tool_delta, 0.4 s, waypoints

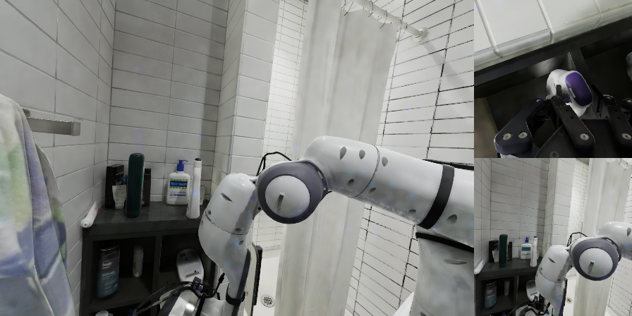R -109 561 642, 1 23 97, -32 92 -22, 43. Camera 583, 1 7 100, 99 -10 0

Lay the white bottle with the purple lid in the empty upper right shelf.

R501500497500500500460
